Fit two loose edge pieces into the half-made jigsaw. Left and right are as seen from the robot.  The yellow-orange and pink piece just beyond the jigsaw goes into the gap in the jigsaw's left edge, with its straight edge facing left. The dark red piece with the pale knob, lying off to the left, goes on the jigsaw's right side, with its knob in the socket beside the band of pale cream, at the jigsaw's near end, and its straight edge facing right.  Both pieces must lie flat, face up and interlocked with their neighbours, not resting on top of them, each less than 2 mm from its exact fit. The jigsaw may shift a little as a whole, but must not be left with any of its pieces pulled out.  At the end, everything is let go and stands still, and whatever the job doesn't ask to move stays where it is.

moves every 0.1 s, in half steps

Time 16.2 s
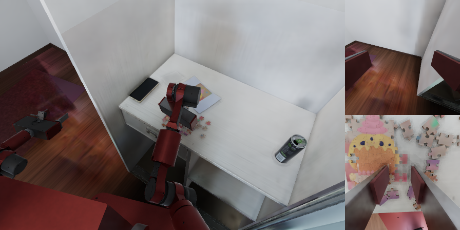C554 R514696379515597521580501440031e496648290 L370689389523539589597499475092e333680250

R500498506500500500493
R502500508500500500487
R500498506500502500487
R500500506500502500489
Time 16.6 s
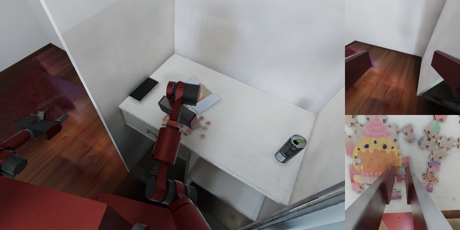C554 R514696380515597520580501440013e496647291 L370689389523539589597499475092e333680250

R502500504500500500490
R500500502500500500493
R500500500500500500495
R500502498
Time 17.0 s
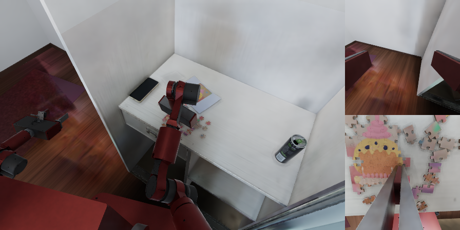C554 R514696380515597520580501440000e496647291 L370689389523539589597499475092e333680250

R500504498
R500504498
R500506498
R498506498
R498504498
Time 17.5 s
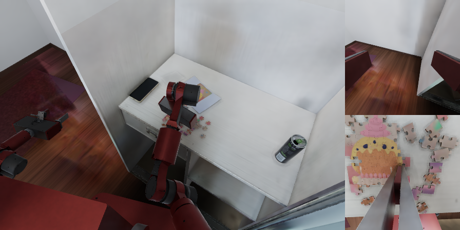C554 R514697380515597521580501440000e496647291 L370689389523539589597499475092e333680250

R500504496
R500506496
R498504498
hold
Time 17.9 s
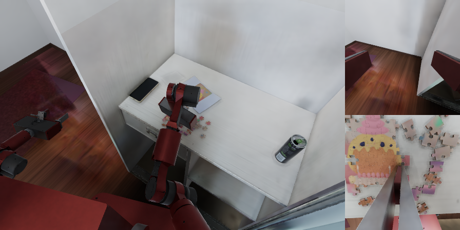C554 R514697380515597520580501440000e496647290 L370689389523539589597499475092e333680250

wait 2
R502490504
R501480510
R498478506500498500540
R494480500500498500540
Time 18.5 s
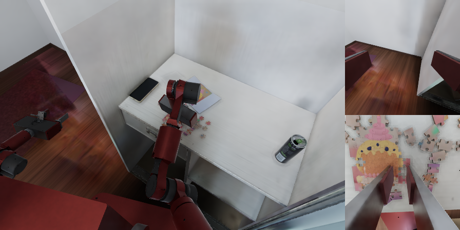C554 R514694380515597520580501440030e496646292 L370689389523539589597499475092e333680250

R496488498500500498536
R498496500500500498516
hold
hold
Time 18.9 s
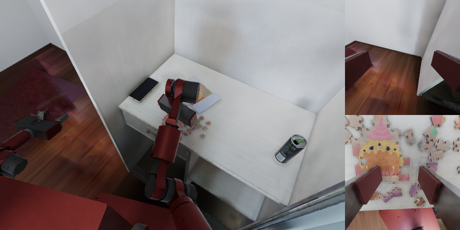C554 R513693380515597520580500440056e496646292 L370689389523539589597499475092e333680250

hold
R500498506500498500500e504500502
R501496518504490500500e514504507
R502492536510480501500e527510510
R503492550512472501500e541514513
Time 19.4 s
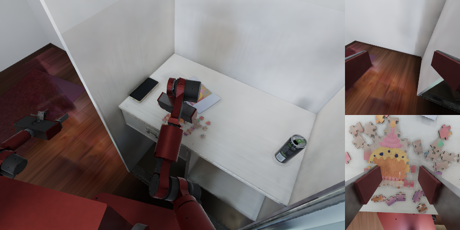C554 R513692386512596526586503450056e500647293 L370689389523539589597499475092e333680250

R504492558514466499500e553514517
R506492563516462497500e563518518
R506494563516458495500e571518518
R508496559516456495500e575514519
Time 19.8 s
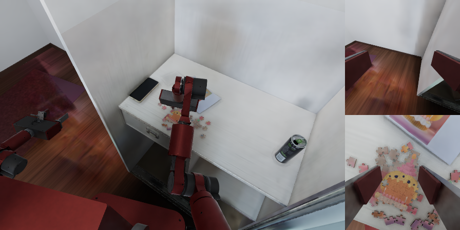C554 R513690399504592540598505479056e513650296 L370689389523539589597499475092e333680250

R511500551514456495500e579514515
R515506541512460495500e579510513
R518510533510462497500e577508511
R520512525508466497500e574504509
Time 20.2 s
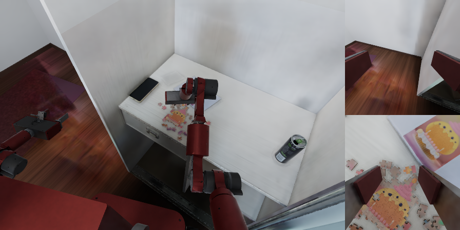C554 R515692407493588547599502510056e529653299 L370689389523539589597499475092e333680250

R523512519506472496500e566502506
R521512513504478498500e554502503
R517508509504484498500e540502500
R512504505502490498500e524502499
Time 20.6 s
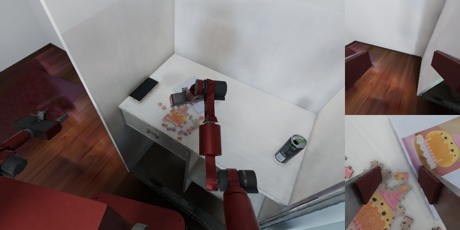C554 R518694410488586549597500525056e539653300 L370689389523539589597499475092e333680250

R506502500e508502498
hold
hold
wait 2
R500502500500502500493
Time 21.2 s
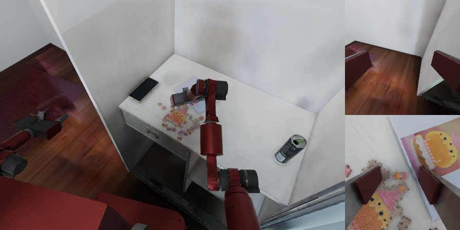C554 R519694410488586549597499526054e539653300 L370689389523539589597499475092e333680250

R498504500500502500493
R498506498500502500487
R498506498500502500487
R498506498500502500490
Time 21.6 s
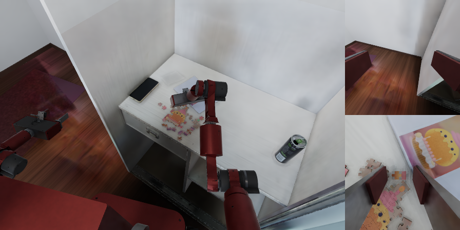C554 R519695410488586549597500524037e539654299 L370689389523539589597499475092e333680250

R498506498502502500494
R498506498
R498504498
hold
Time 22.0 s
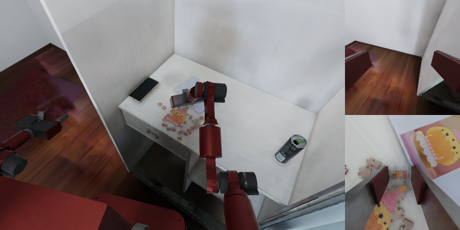C554 R518696409488586550597499524034e539654298 L370689389523539589597499475092e333680250

hold
hold
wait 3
R502504500498500500493
R504506500498500500493
